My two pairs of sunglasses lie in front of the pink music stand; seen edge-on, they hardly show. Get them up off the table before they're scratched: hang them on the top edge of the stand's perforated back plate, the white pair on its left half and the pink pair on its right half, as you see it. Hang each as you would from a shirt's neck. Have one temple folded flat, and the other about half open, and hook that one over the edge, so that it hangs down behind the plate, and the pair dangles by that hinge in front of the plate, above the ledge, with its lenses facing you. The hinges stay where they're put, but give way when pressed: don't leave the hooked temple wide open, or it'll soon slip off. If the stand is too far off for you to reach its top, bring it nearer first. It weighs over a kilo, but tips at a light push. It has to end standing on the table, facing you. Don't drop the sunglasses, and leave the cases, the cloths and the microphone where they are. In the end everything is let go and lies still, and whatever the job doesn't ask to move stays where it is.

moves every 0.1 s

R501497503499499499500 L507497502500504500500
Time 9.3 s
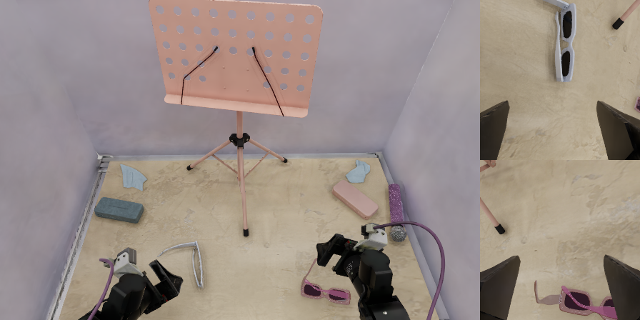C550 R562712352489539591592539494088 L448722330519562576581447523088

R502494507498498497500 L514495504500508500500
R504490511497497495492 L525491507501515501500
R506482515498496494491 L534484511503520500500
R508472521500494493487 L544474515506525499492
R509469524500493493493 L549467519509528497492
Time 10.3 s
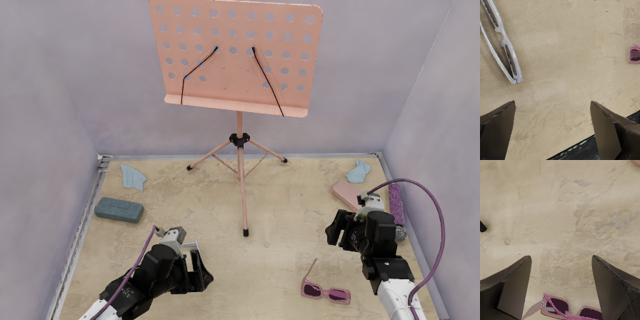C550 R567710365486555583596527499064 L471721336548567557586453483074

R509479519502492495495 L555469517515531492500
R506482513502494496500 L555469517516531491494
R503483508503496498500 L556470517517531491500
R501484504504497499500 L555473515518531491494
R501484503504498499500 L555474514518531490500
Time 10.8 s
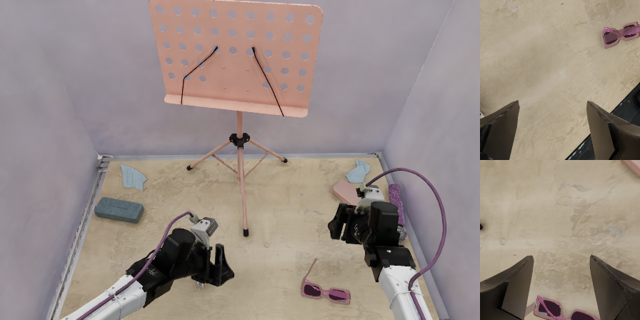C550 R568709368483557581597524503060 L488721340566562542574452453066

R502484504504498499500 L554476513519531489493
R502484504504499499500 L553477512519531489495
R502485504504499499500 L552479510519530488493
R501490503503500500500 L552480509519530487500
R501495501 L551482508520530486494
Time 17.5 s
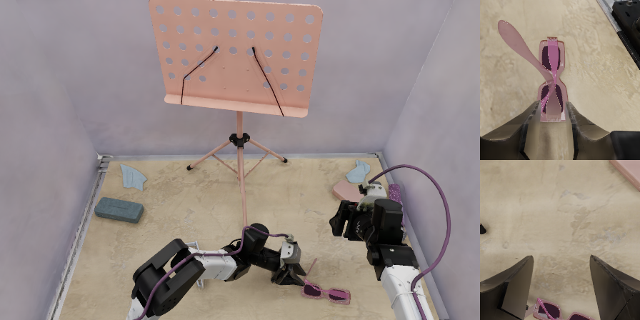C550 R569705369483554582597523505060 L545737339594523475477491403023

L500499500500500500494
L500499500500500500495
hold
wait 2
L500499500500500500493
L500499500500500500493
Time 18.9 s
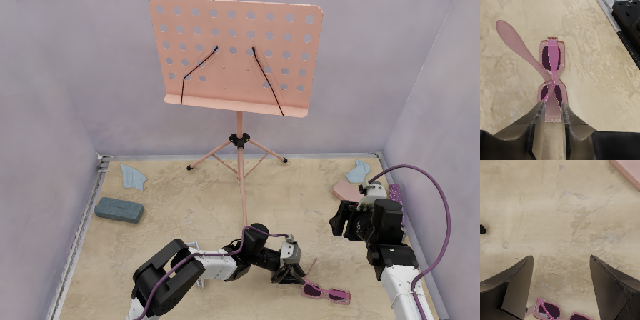C550 R569705369483554582597523505060 L545737339594523475477491403015

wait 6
L499492500
L498484500
L497472500
L496461501
L496453502
L494451502
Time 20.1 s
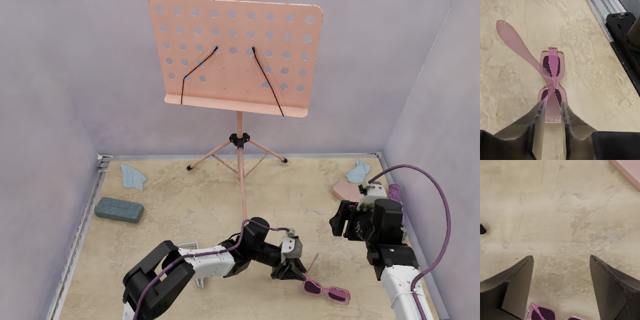C550 R569705369483554582597523505060 L545727339594523475477491403015

L493460500
L493469498
L494484499
L495494500
L496499500
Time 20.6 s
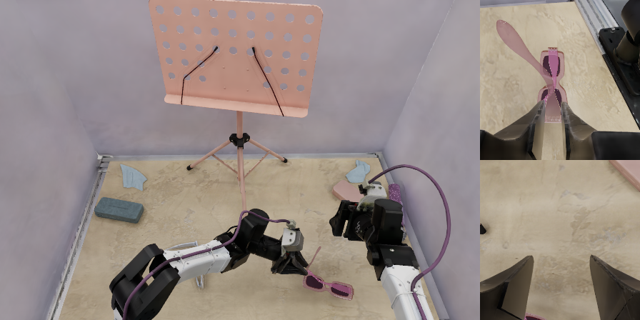C550 R569705369483554582597523505060 L544718338594523475477491403015

L497499501
L497497501
L498496502
L498496502
L498496501
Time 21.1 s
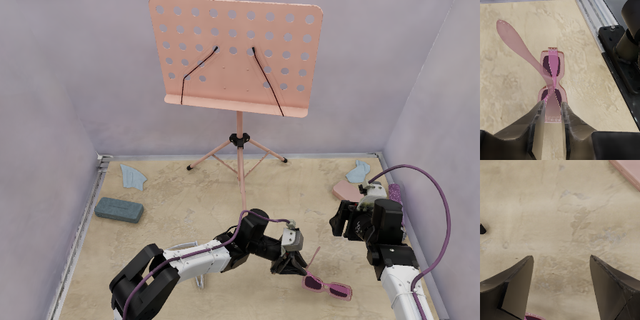C550 R569705369483554582597523505060 L543718338594524475477489403015

L499496500
L499496499
L500498499
hold
hold
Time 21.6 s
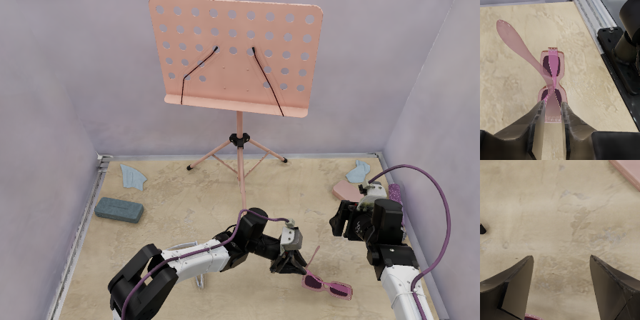C550 R569705369483554582597523505060 L543717338594523475477490403015

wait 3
L495495499497498499490
L489488498494496498490
L479478495488493497490
L472471491484491496490
L468467489481490495490
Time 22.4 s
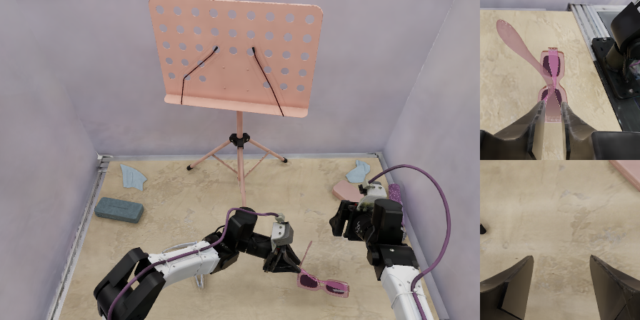C550 R569705369483554582597523505060 L537710337596518479482483403015

L469466489479490495490
L476475491481491496490
R495502505499499499500 L477477492480491497490
R489504510498499499500 L475479491479490497490
R488505512 L478486493480491498490
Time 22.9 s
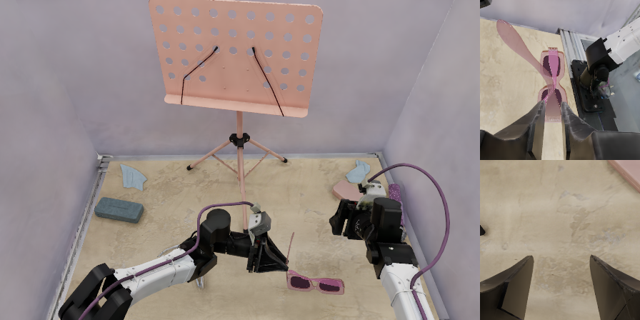C550 R568706371483555582597523505060 L526696333599508486489465407015

R481508516497499499500 L476481494480490498490
R478510518496499498500 L476478496479488497490
R479507518497500498500 L479486497480489499490
R475509520496500497500 L477484498480488498490
R473512520496501497500 L477484499479488498490
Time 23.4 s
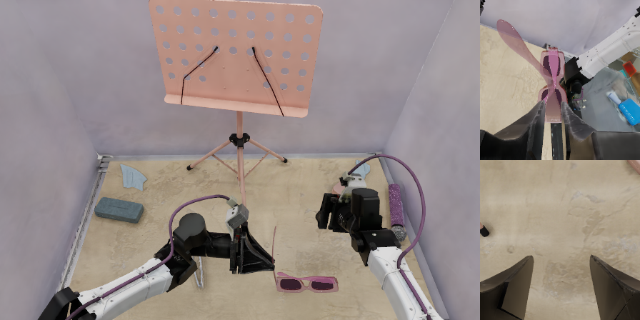C550 R560709377482559578598521507060 L517684329600500493494450413015

R473511520497501497500 L479490501479488499490
R468515518497501496495 L478488500478488499490
R468516517497502496495 L478488500476487499490
R471512517498502496500 L480495502476488501490
R468514516498501496500 L478494502474487501490
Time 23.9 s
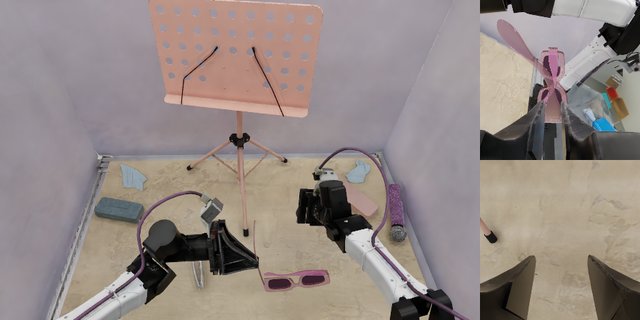C550 R546715383483564575598517509056 L506671326600492503498438422015

R468515514499502495500 L478494504473487501490
R469514512499502496500 L481499505474488501490
R466516509499501495500 L479498505473488501490
R465517508499502495500 L479498506472487501490
R469515508500502495500 L482501508473488501490
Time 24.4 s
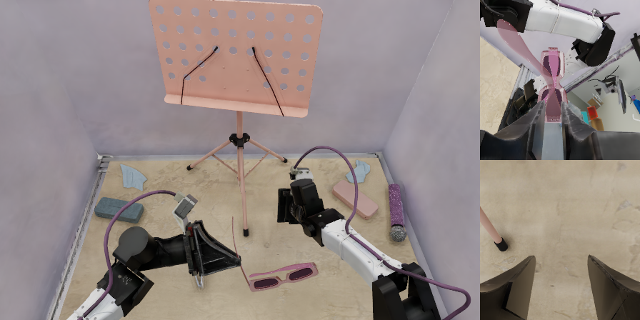C550 R533721387485566573599512510056 L496661322598490514501424435015

R466517505500502495500 L481496508473487500490
R466519504500502495500 L480491508473487500490
R469516503501502495500 L482491510474488500490
R466518501501501495495 L481486509476488499490
R467519499501501495495 L481487508476488498490
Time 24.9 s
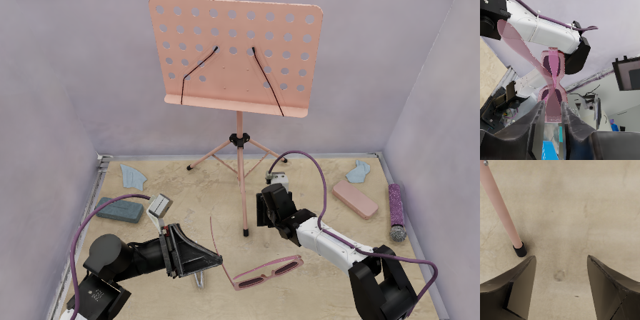C550 R519728388487567573599506512053 L487653320596490526504412452015

R470517499501502495500 L484491510477489499490
R472516498502502495500 L487494510479490499490
R478514497502502495500 L491497511482491500490
R482512497502502496500 L493500512484492500490
R485510498501502497500 L496503515485493500490
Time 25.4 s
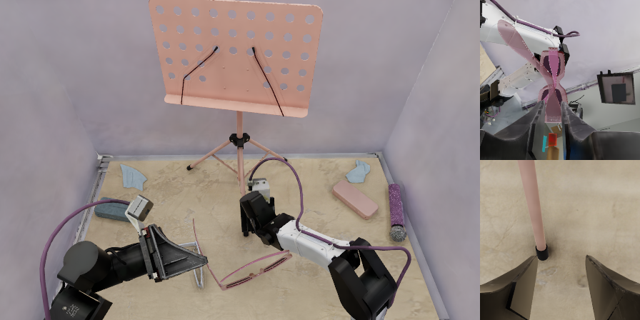C550 R508733387489567573599502513051 L481647317594491533504407465015

R491507499501502497500 L498505516487493500490
R492507498501502497500 L500506515490494500490
R493507497501502497500 L501505514492495500490
R492508496501501497500 L502504515494495500490
R491509496500501497500 L502504516495495501490
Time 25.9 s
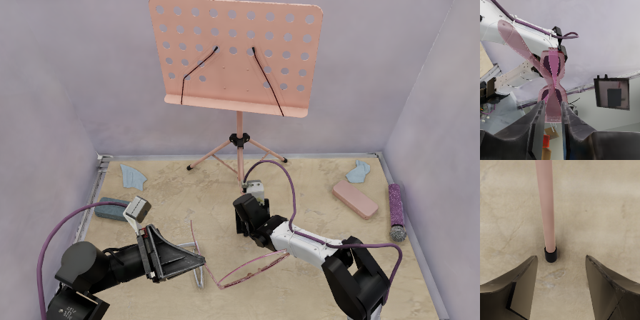C550 R505734386490566574599501512051 L480647317593493535504405470015

R492509496500501497500 L502504516495495501490
R492508497500501497500 L502504514496496501490
R495507496500501497500 L502505511496497500490
R497506497500501497500 L501503506
R499505497 L500501502
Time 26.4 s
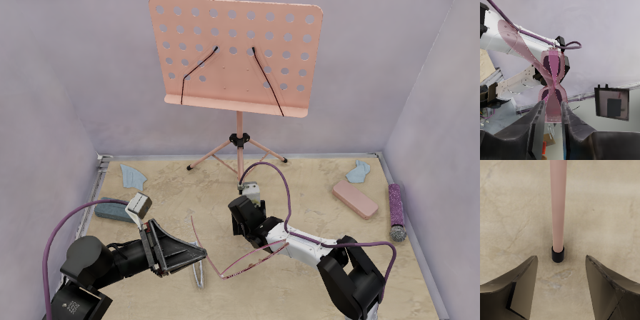C550 R503735386490566574599500513051 L481648321592495539506403475015

R500505498
R500505497
R500505497
R500505497
R501504498
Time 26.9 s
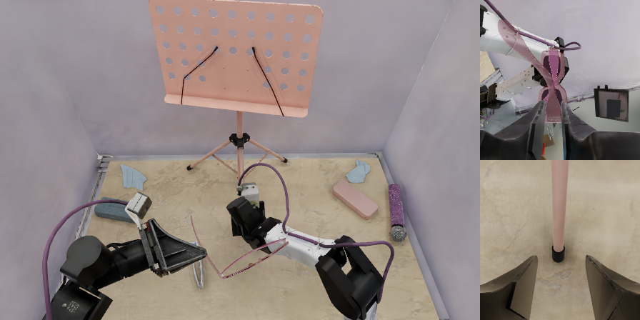C550 R502736386492566575599499512051 L480648321592495540506403475015

R501502499
R502501499
hold
hold
hold
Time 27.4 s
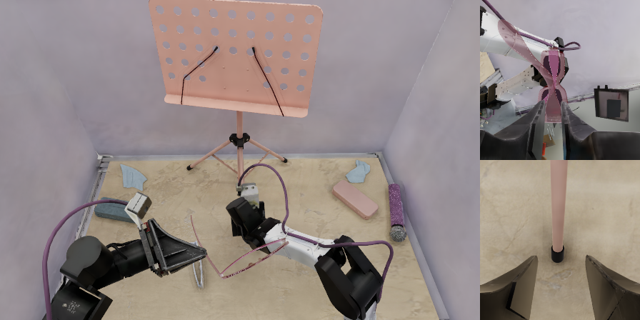C550 R503736386492566575599498512051 L480648321592495540506403475015

hold
hold
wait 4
R499509508499502500493
R497515515499503500493
R496519521500505500495
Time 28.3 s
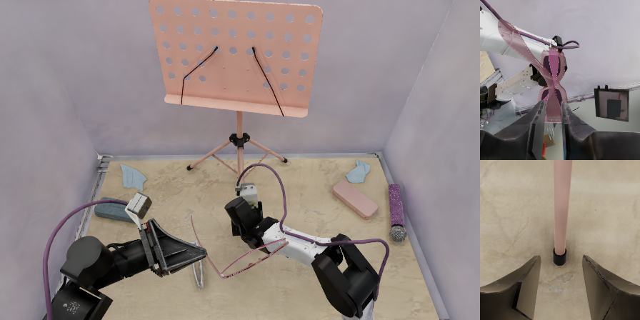C550 R501739387493567574599498511045 L480648321592495540506403475015

R496516518500504500500
R499510518501504501489
R500503519503503502489
R501501520503503502491
R503501517503502502500
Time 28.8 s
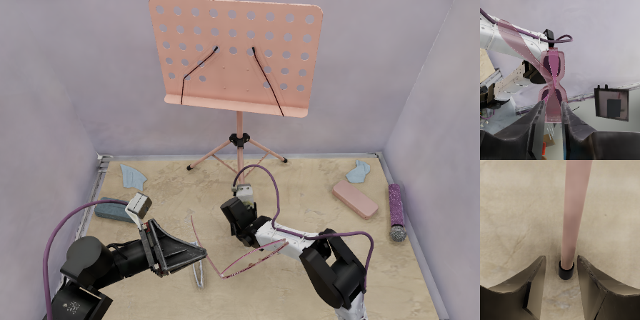C550 R500745390495568573599497510034 L480648321592495539506403475015

R504501517503502501500
R503501517503502502500
R502501518503501502500
R501502519503501502500
R501501518503501502500
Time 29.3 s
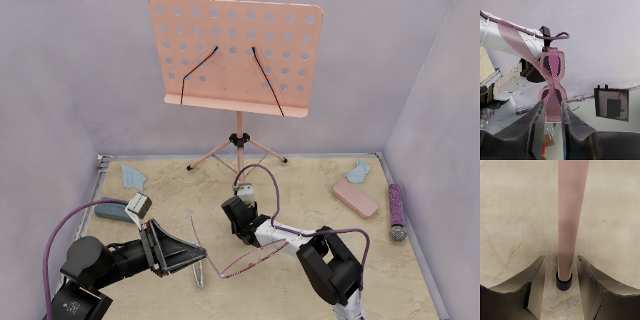C550 R500747392496568573600497508034 L480648321592495539506403475015

R500499515503500502500
R500497513503500502500
R501496512503500502500
R501496511
R501496511
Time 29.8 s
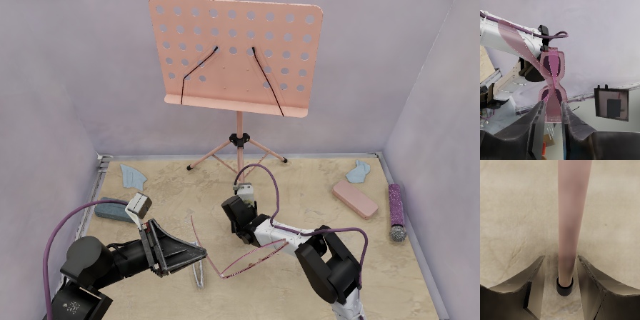C550 R500747393496568574600497507034 L480648321592495539506403475015

R501496511
R501497509
R500498506
R498499502
R497500500
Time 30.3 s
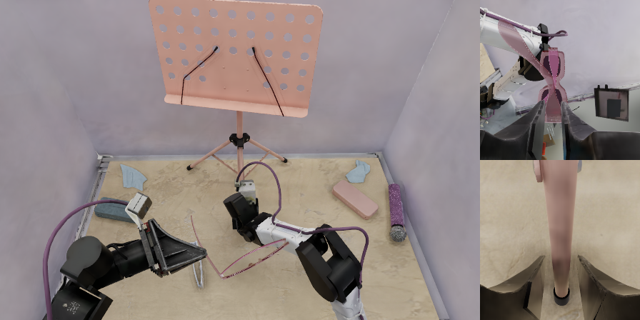C550 R501746396496566575600499507034 L480648321592495539506403475015

R498501499
R499501498
R499500498
hold
hold
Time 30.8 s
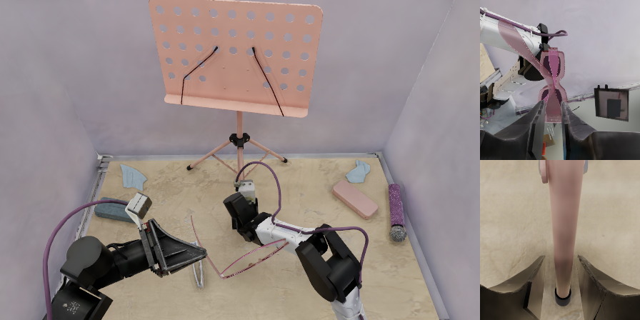C550 R500746396495566575600499507034 L480648321592495539506403475015

R500500499499500499488
R500501499499500499488
R500500499499500499491
R501502498
R501503497
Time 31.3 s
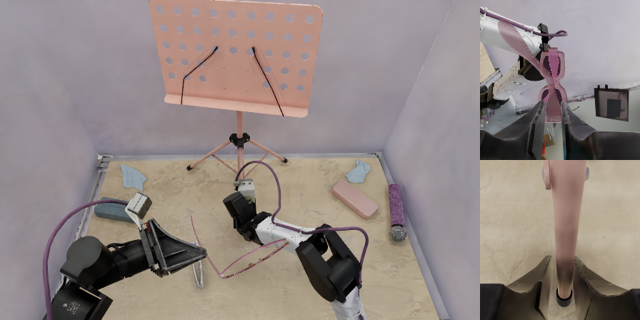C550 R500746397495566575600499507022 L480648321592495539506403475015

R501503497
R501503498499500499492
R501501498500500500492
R500500499500500500494
hold
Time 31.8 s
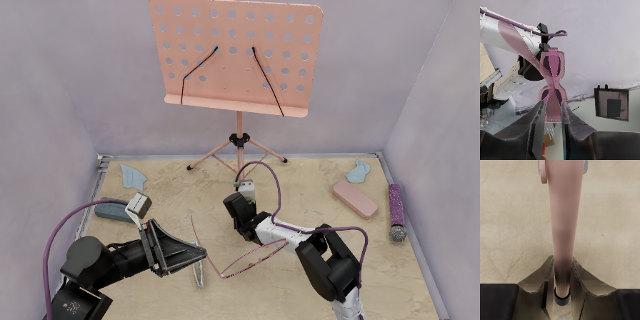C550 R501746396496566575600498507015 L480648321592495539506403475015

hold
hold
R499500499500500500494
R500500499500500500494
R499500499500500501495
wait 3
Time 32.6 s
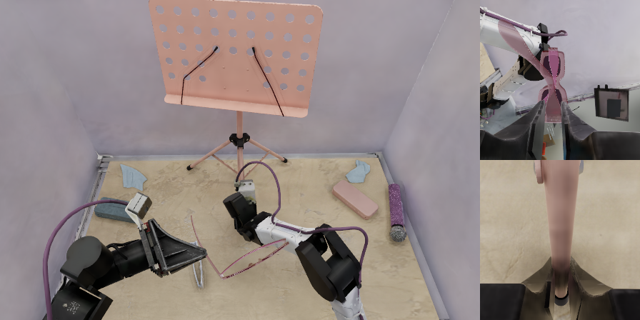C550 R501746396497566575600497507012 L480648321592495539506403475015

R499500500500499501488
hold
hold
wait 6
R500499497
R502497495
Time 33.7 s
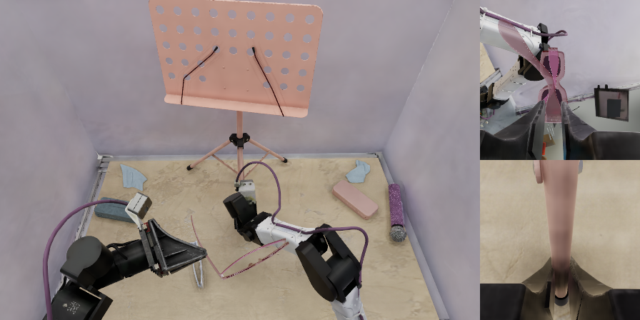C550 R501746396496566575600498507012 L480648321592495539506403475015

R504497491500497500490
R508496488500497500490
R513497482499496499490
R518497476498497498490
R524497469497497496490
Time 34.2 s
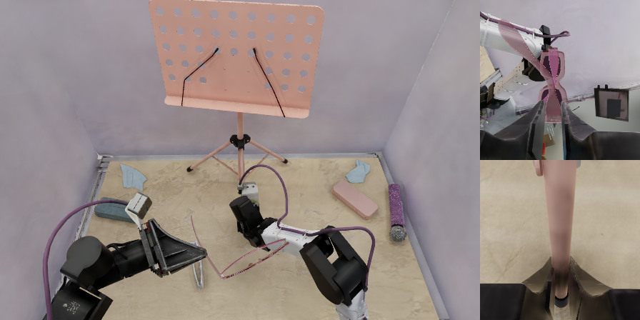C550 R502746394488563577599502513012 L480648321592495539506403475015

R527498465496497495490
R529497464496496495490
R530497464496496495490
R529497465497496495490
R500500500500500500490
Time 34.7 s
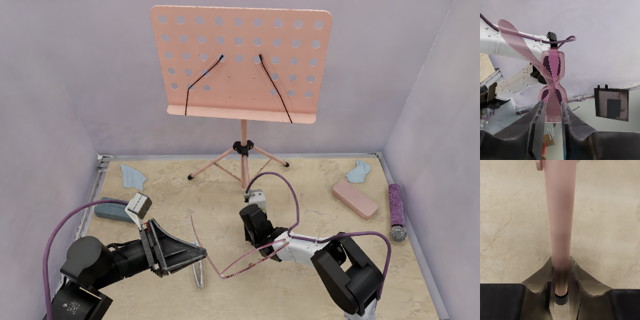C550 R507746386483563576598503519012 L480648321592495539506403475015

R500500500
R496501508
R497499509
R497499509
R497499509
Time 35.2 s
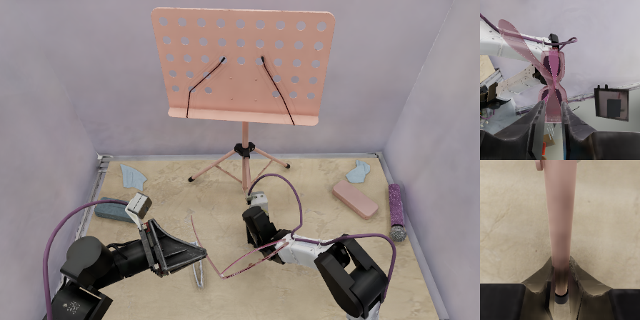C550 R508746385483564575598503520012 L480648321592495539506403475015

R498497506500504498490
R501495504499505496490
R503493500500504497490
R505491496501502498490
R508491492
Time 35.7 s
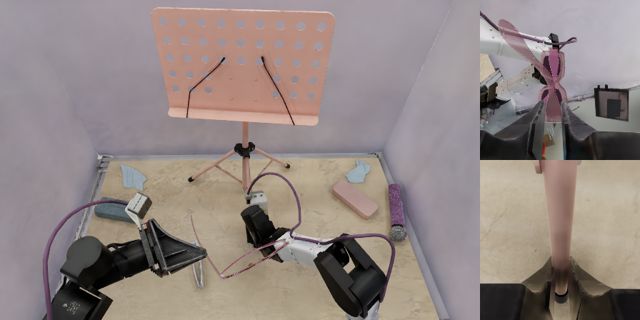C550 R508746385485566574598502519012 L480648321592495539506403475015

R510492489501500498490
R513492485
R515492481501499498490
R518492479500498497490
R519493478499498497490
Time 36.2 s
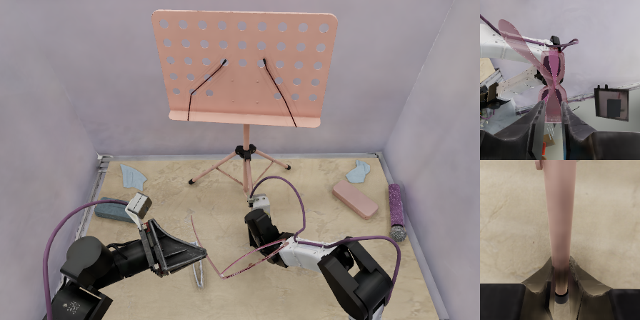C550 R510746382482564575598503521012 L480648321592495539506403475015

R518492479499498497490
R518492479499498497490
R519492480499499496490
R519492480499499496490
R519492481500499496490
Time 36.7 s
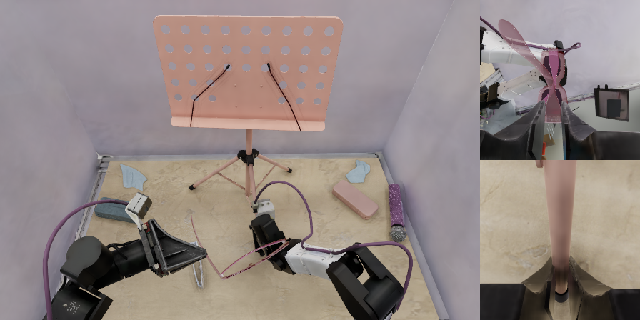C550 R513746377479565574597503524012 L480648321592495539506403475015

R519493480500499496490
R520493481500498496490
R519493481500498497490
R519492482500498497490
R518492481500498497490
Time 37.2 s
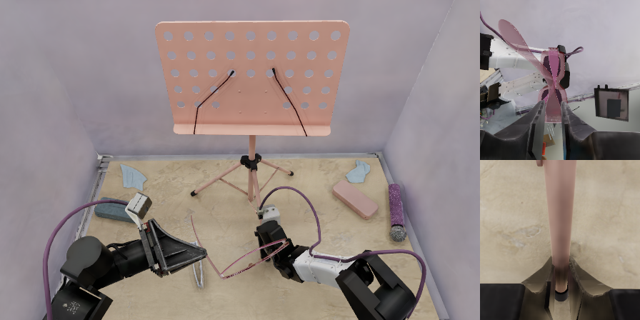C550 R516746372477565573596503527012 L480648321592495539506403475015

R517492481500498497490
R517493482500498497490
R517493482500498496490
R518494482501498496490
R518494483501498496490
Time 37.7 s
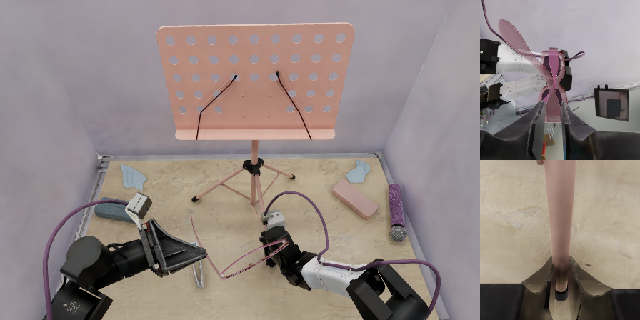C550 R519745367475565572595504531012 L480648321592495539506403475015

R519494483501498496490
R519494483501498496490
R519495484501498496490
R519495484501498496490
R519495485501498496490
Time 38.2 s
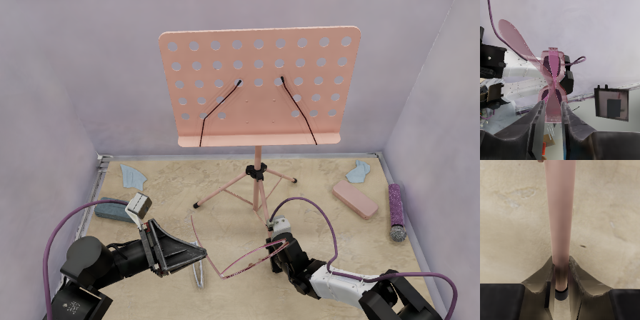C550 R522745362472565571594504534012 L480648321592495539506403475015

R519496485501498496490
R520496485501499496490
R520497485501499495490
R520497485501499495490
R521497486501499495490
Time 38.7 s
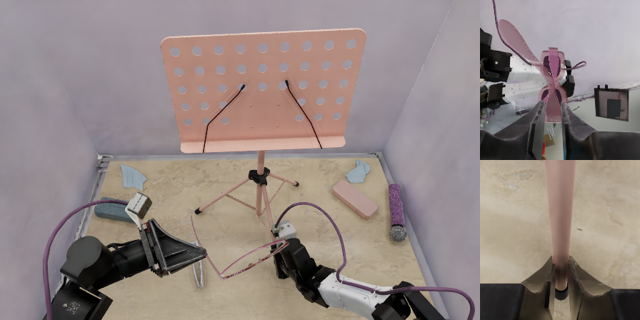C550 R526744357470565570593505536012 L480648321592495539506403475015

R520498487501499495490
R519498489501499495490
R517500491501500495490
R517502491501500495490
R516502492501500495490
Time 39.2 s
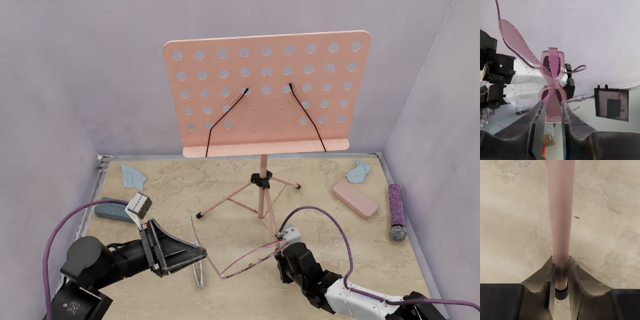C550 R528744354468564570592505538012 L480648321592495539506403475015

R516504493501500495490
R516505493501500495490
R515504494501500495490
R514504495501501495490
R513503496500501495490
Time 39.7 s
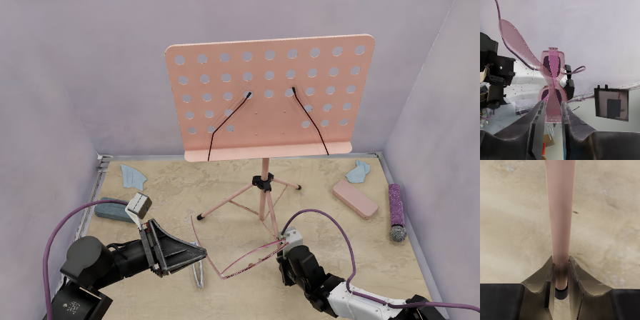C550 R529745353467564570592505539012 L480648321592495539506403475015

R512502497500501495490
R512502497500501495490
R513502497500501495490
R512502497500501495490
R511502497500501495490
R509502499500501495490
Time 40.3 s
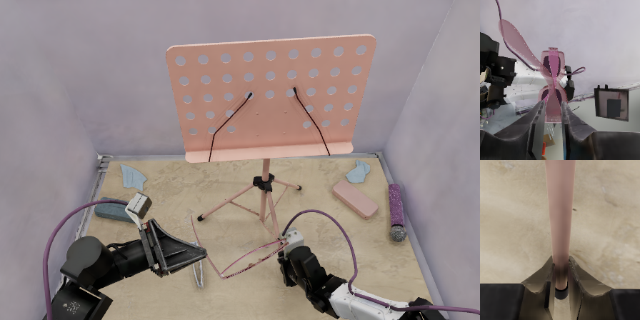C550 R530745352467564570592505539012 L480648321592495539506403475015

R509503499500501495490
R508503500500501495490
R508503500500501496490
R508503500500501496490
R508503500500501496490
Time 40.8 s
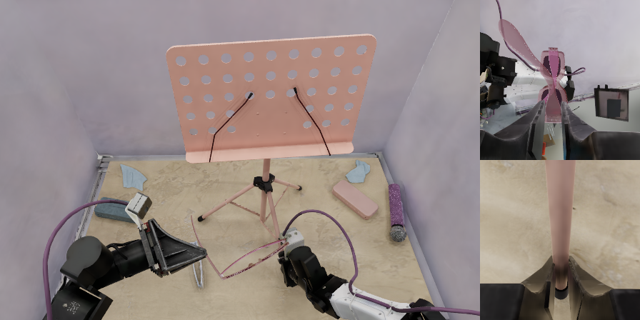C550 R530745352468564569592504539012 L480648321592495539506403475015

R507503500501501496490
R506503500501501496490
R505502501501501496490
R505502501500501497490
R504502501
